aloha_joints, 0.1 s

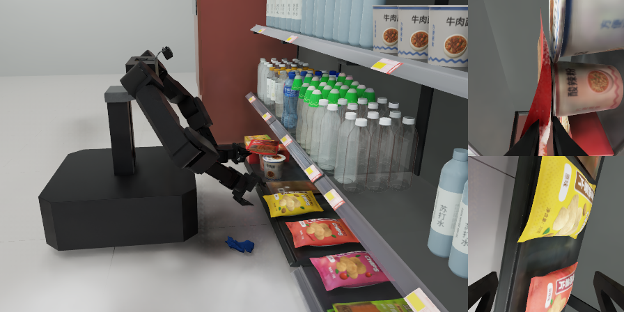R joints -41 54 89 -91 17 -1 21, 437 -257 133, 73 27 -62, 59 22 78, 86. L joints 39 -31 -103 62 -29 50 -66, 494 262 132, 96 28 -5, -6 0 -100, 11. Camera 142 -1757 858, 12 93 -34, 99 -13 0
[0.688, -0.539, -1.806, 1.082, -0.500, 0.866, -1.145, 0.11, -0.719, 0.951, 1.555, -1.581, 0.296, -0.022, 0.372, 0.86]

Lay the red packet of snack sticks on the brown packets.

[0.698, -0.552, -1.807, 1.105, -0.508, 0.857, -1.156, 0.01, -0.719, 0.951, 1.555, -1.581, 0.296, -0.022, 0.372, 0.87]
